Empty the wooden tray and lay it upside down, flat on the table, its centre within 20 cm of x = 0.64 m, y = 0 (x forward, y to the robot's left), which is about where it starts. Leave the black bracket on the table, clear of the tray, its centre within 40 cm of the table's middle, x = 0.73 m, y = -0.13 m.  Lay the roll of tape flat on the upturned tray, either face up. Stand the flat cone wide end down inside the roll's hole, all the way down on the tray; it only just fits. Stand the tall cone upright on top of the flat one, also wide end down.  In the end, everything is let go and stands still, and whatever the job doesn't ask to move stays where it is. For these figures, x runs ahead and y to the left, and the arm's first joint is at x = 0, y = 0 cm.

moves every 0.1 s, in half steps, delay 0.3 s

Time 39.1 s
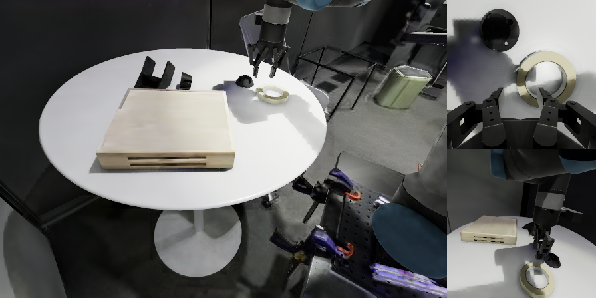C543 R545579423500600501600500507046

R500572498
R500554496
R502536496
R502522496
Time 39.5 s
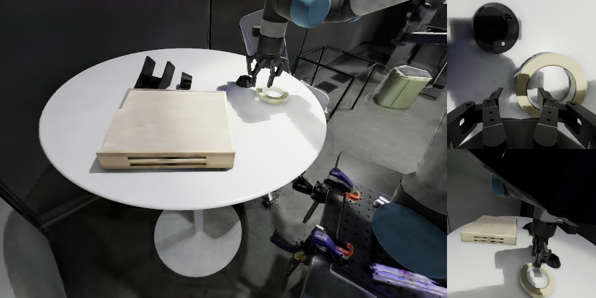C543 R545588424500600501600500507046

R502514496498500498460
R500508496498500498460
R500506496500500500460
R500504496
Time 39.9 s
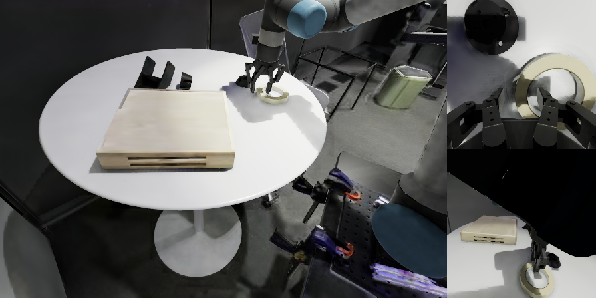C543 R545593424500600501600500507046

R500502498500500500463
R500500498500500500477
R500500498500500500481
R500500498500500500481
